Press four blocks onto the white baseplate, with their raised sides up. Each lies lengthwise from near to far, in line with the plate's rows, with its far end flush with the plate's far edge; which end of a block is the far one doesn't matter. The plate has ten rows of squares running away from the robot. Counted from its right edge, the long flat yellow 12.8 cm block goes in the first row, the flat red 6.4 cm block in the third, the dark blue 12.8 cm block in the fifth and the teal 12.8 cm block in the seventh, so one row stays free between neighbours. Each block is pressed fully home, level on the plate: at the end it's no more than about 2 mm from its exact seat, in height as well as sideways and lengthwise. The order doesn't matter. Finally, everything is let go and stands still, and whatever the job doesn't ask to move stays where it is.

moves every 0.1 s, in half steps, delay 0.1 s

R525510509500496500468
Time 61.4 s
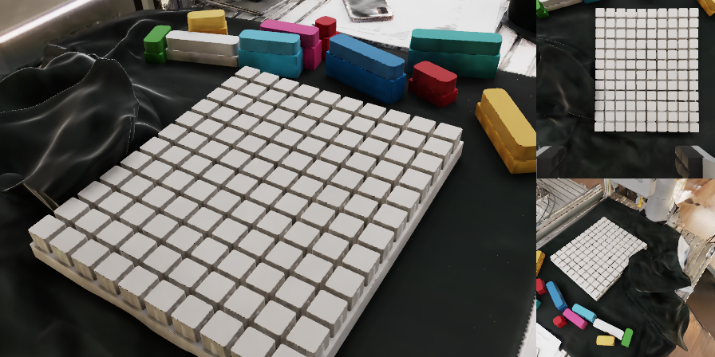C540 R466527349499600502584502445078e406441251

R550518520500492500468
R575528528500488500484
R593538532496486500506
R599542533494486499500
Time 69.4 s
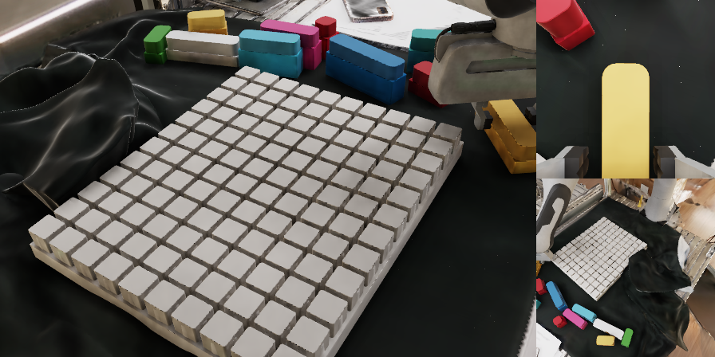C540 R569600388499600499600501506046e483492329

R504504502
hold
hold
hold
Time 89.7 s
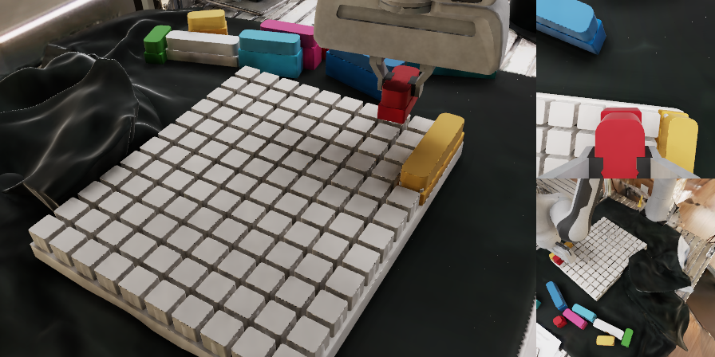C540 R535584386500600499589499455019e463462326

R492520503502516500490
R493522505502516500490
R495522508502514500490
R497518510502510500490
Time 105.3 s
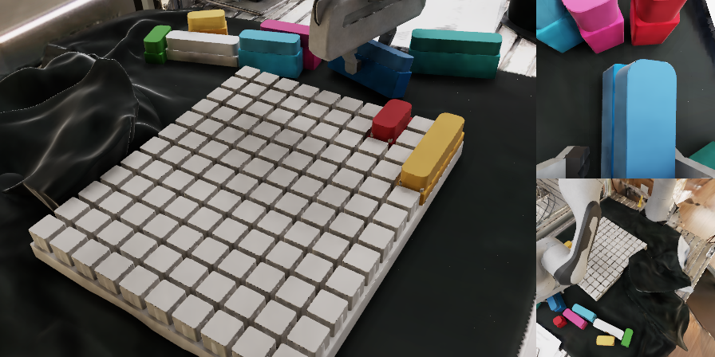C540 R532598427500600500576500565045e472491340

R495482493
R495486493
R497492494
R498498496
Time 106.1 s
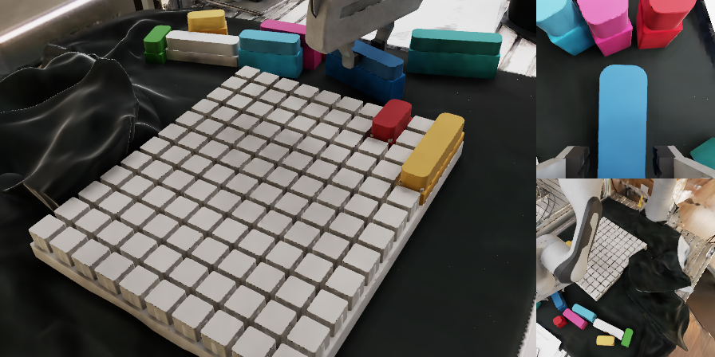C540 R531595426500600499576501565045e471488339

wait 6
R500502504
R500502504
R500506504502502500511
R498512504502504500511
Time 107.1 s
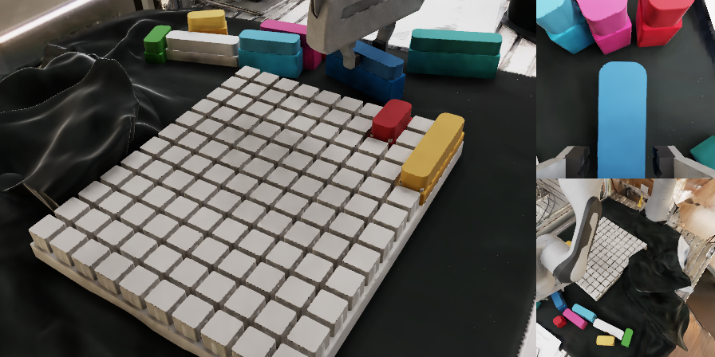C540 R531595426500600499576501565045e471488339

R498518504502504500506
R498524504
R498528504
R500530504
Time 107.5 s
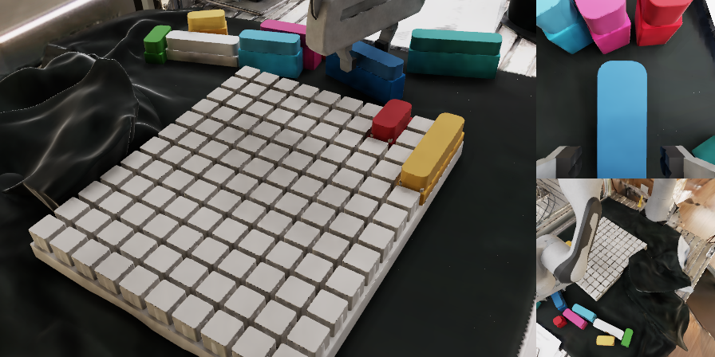C540 R531596426500600499577501564056e472489339

R499524506
R501518506
R501512506
R501510506
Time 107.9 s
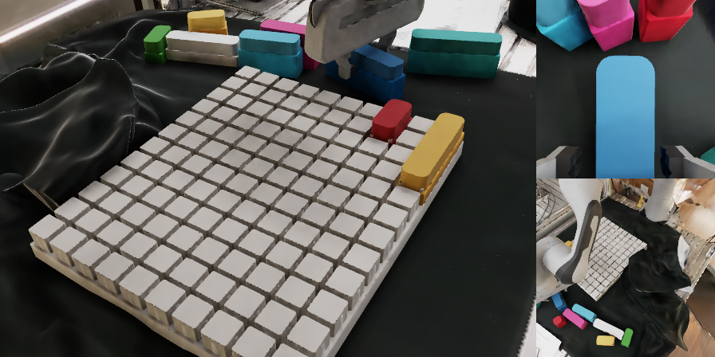C540 R531598425499600499577501564056e472490340

R501508506
R501508506
R501506506
R501504506
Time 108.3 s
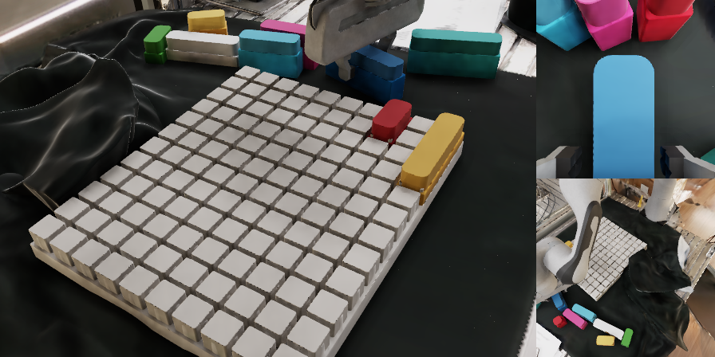C540 R531599426500600499577501564056e472490340

R501502506
R502500504
hold
hold
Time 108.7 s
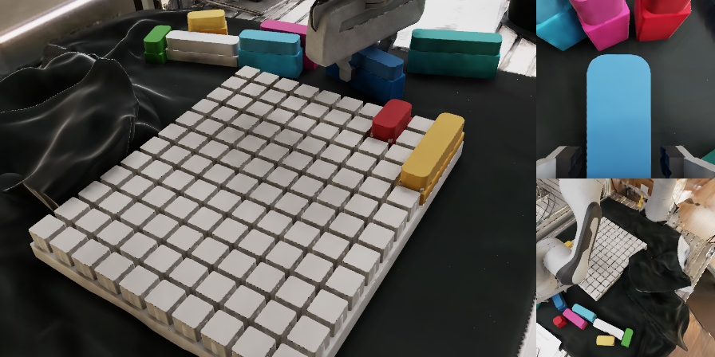C540 R531599426500600500577500564056e472491340

hold
hold
hold
R498500500500500500460
R498500500500500500460
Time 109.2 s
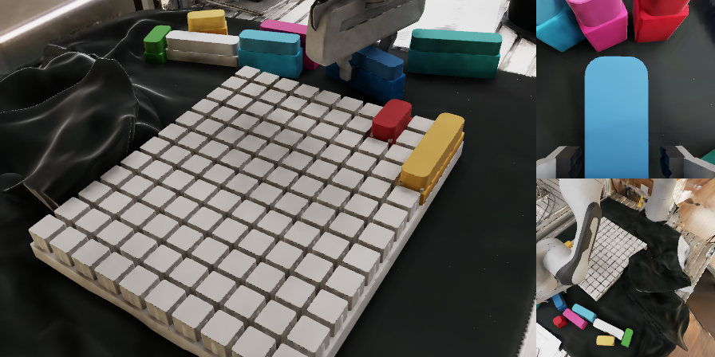C540 R531599426500600500577500564048e472491340

R498500498500500500461
R500500498500500500470
R500500498500500500470
R500500498500500500470
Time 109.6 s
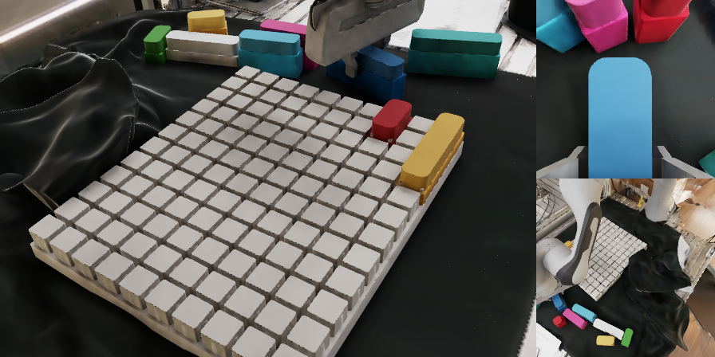C540 R531599427500600500577500564031e472491340

R498478498500504500490
R498458498500510500490
R495442487500524500490
R491430475498538500490
R483432454496546500490
R473440437494550501490
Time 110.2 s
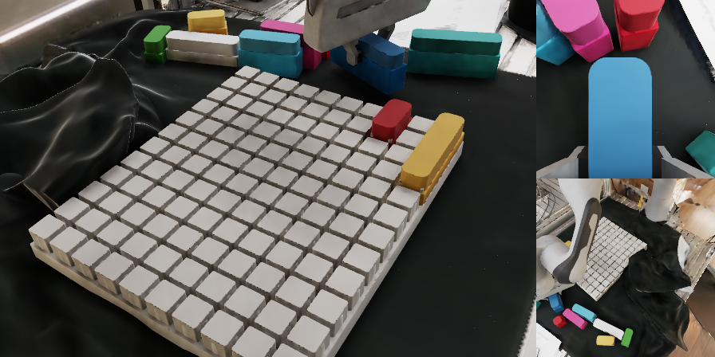C540 R532594427500600502584499554031e471488339

R464454424494552501490
R461462417496554502490
R459470413498554500490
R459476411498554500490
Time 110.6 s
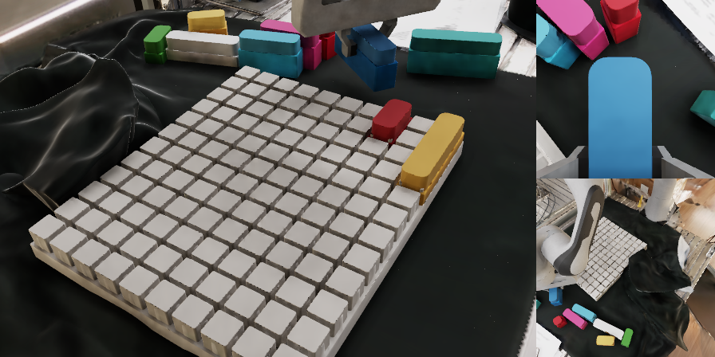C540 R529590421499600501595501530031e468480337

R458478411498554498490
R458480411498554498490
R455480413498554498490
R455480415498554500490
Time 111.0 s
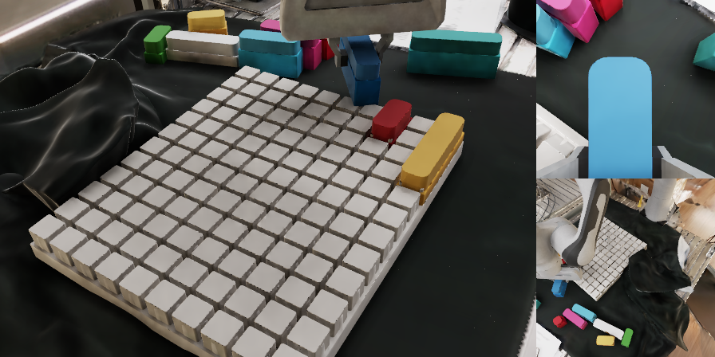C540 R527589412499600500600501506031e465473335

R455480415500554500490
R457482415500552498490
R465482434500538498490
R465482438500534498490
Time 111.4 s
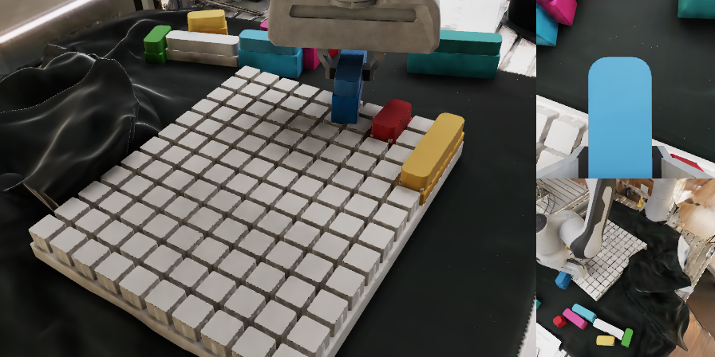C540 R522589402499600500597501476031e462466332

R466482444500532500490
R468484444500532500490
R473484455500524500490
R474486459500520498490
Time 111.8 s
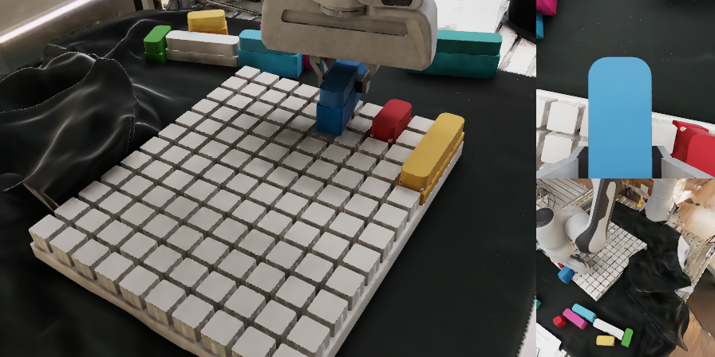C540 R520589396499600500592501461031e459463330

R476488463500518498490
R476488463500518498490
R476490463500518500490
R476488465500518500490
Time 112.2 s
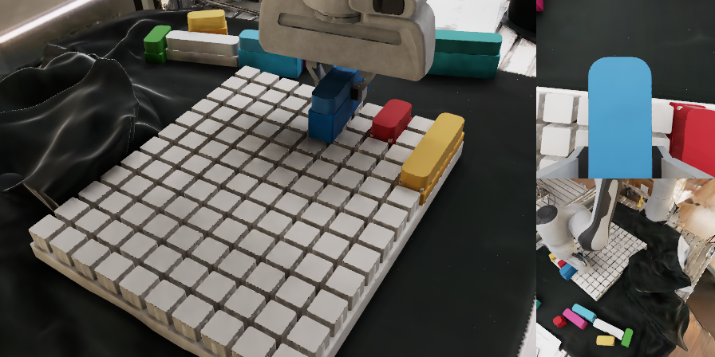C540 R519589393500600500588500453031e458461329

R476488465500518500490
R479488470500514498490
R481486476500508498490
R482486480
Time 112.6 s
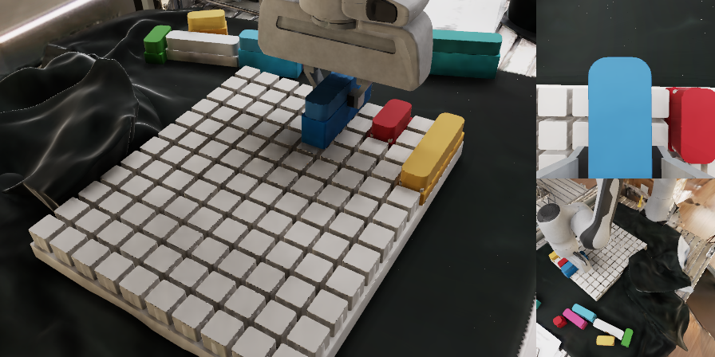C540 R518589390499600499584500446031e457460328

R484486482
R484488484
R486488484
R485488486
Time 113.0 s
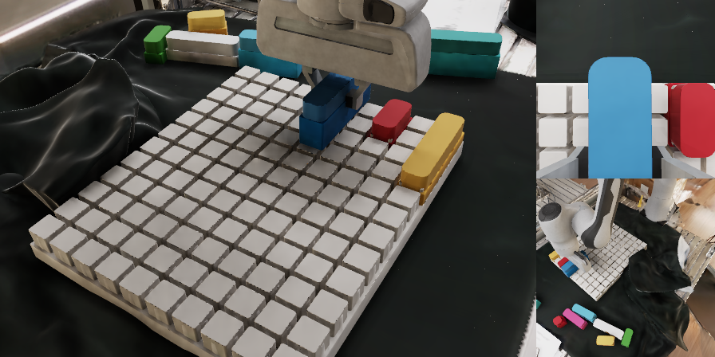C540 R517589389500600499584500445031e457459328

R489490489
R495494493
hold
hold
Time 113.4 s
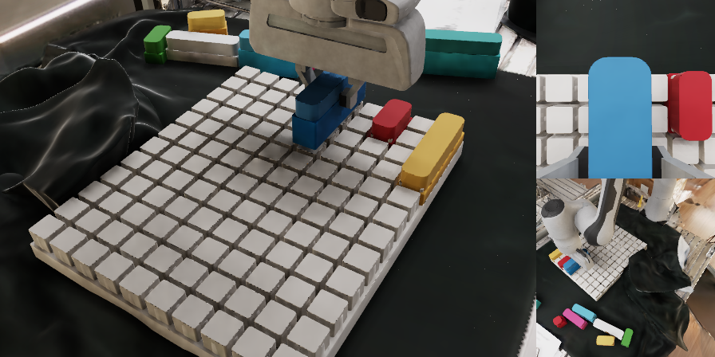C540 R515587388500600500583500445031e455457326

R504504502
R504504502
R504504504
R504504504
R504504504
R504504502
R504504504
R504504504
R504510504
R504514504
R504518504
R504518504
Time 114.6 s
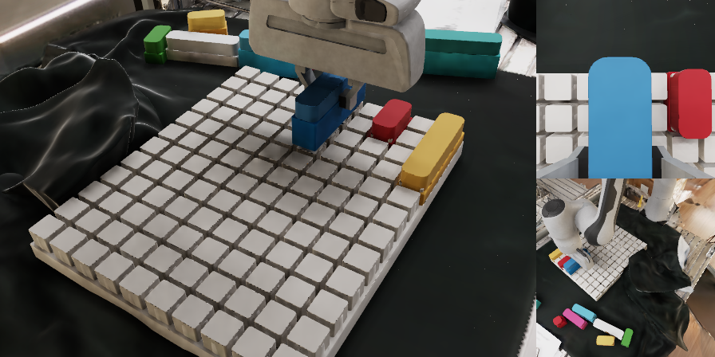C540 R515588387500600500583500445031e455458327

R503520506
R503520506
R503516506
R503510506
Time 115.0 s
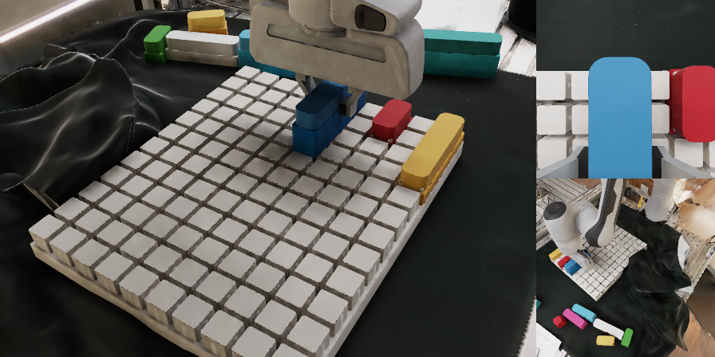C540 R515590387500600499583499445031e456459327

R503506508
R503508506
R501508506
R501508506
R501508506
R502506504
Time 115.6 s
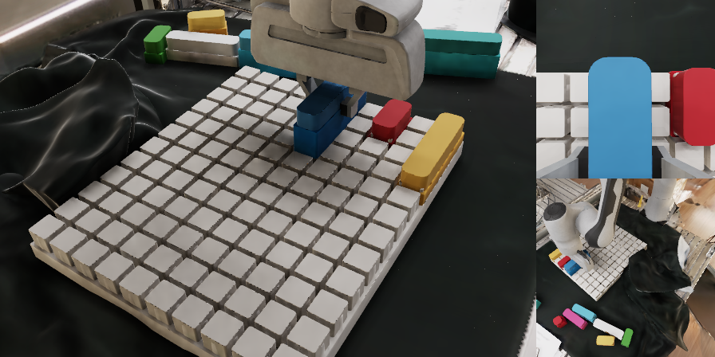C540 R516590388501600499583499445031e456459328

R500506502
R500504500
R500504500
R500504500
R500504500
R500504500
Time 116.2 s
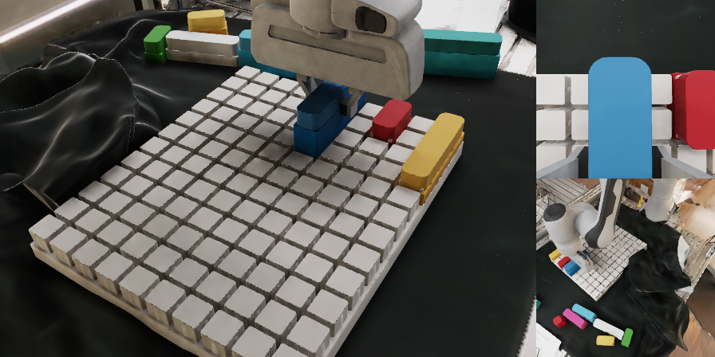C540 R516590388500600500583499445031e457459328

R500504500
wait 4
R500506500
R500508500
R500512500
R500516500
R500520500
R500522500
R500524500
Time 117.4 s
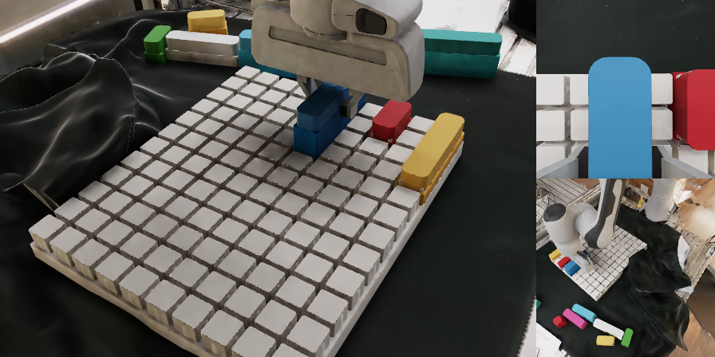C540 R516591388500600500583500445031e457460328

R500522500
R500516500
R500510500
hold
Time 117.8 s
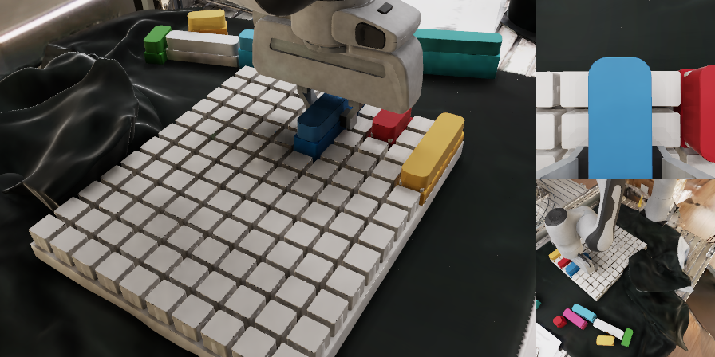C540 R516595388500600499583500444031e458462330

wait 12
R500498500502500500516
R500494500502500500516
R500466500502500500516
R500438500
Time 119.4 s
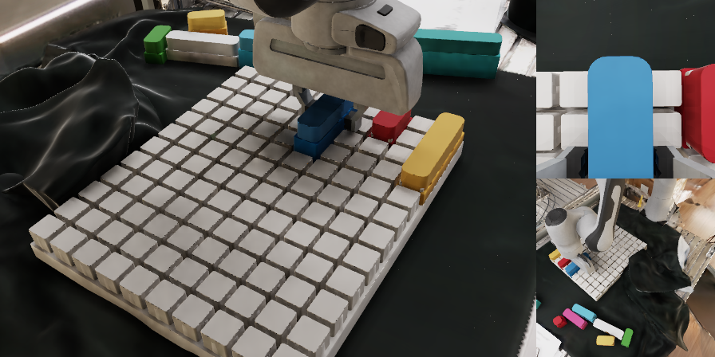C540 R516595388500600500583500444046e458462330

R509420507500490498500
R515408510498480496500
R525420515496466496500
R532438520495454493500
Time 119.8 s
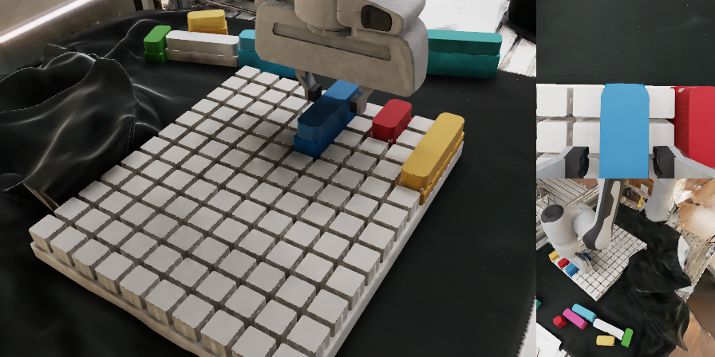C540 R517590391501600502585500448046e458461329

R540458520495448491500
R544470523493446491500
R547480527493444491500
R549484532493444489500
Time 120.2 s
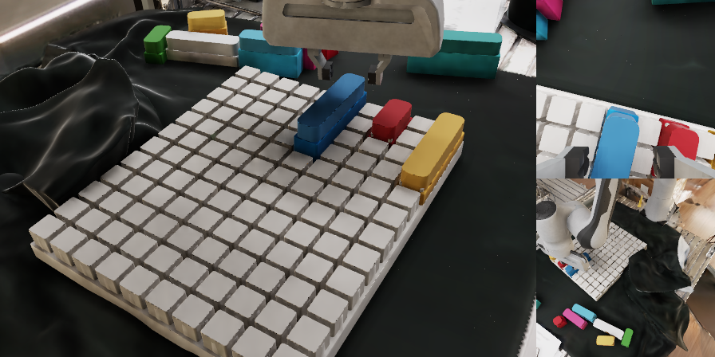C540 R523585396505600503595496470046e459461328

R550486536493442489500
R550486536493442489500
R552484538493442489500
R554484538493444489500
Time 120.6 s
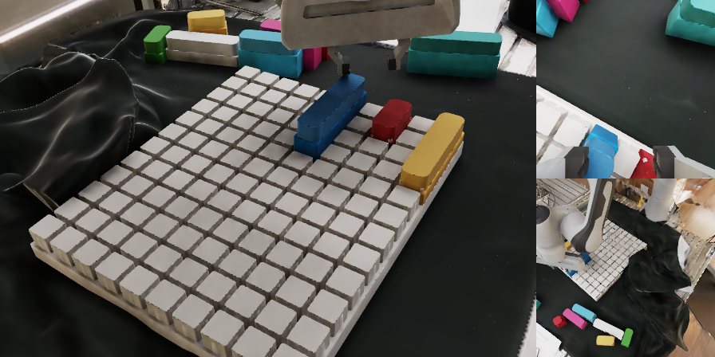C540 R528585401508600504599492494046e462464330

R554482538493444489500
R554482538493444489500
R554482538493444489500
R554480538493442487500
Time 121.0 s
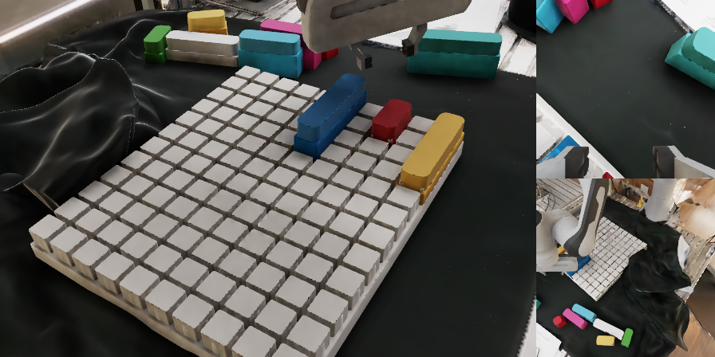C540 R536586408512599507596487524046e466470331

R554480538491442487500
R554480538491442487500
R554480540491444487500
R554480542493444487500
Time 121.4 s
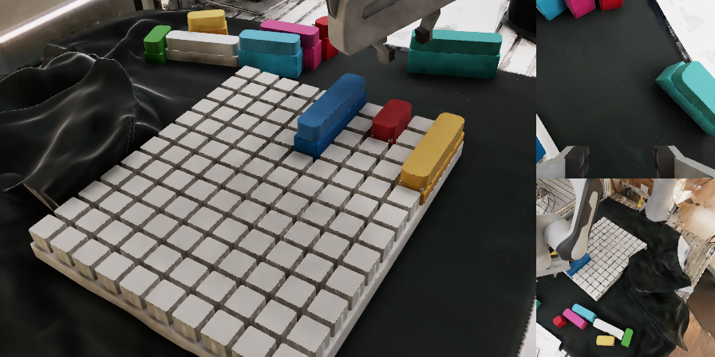C540 R543586414515598510585482550046e471475332

R556482542493444487500
R556482542493442487500
R556482542493442487500
R556482542491442487500
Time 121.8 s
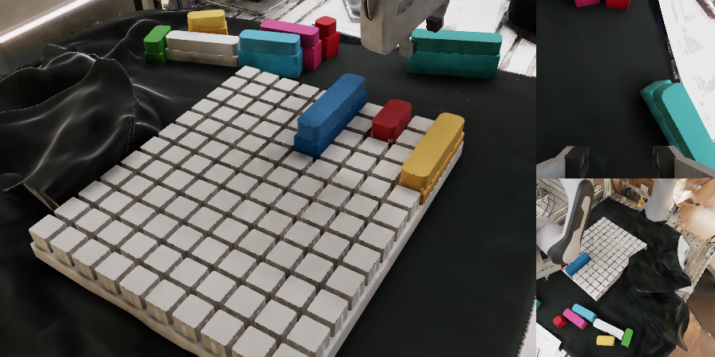C540 R549586420516598514567478571046e475481332

R543480533493458489500
R539480530493462489500
R535480530493464489500
R533480530493464489500
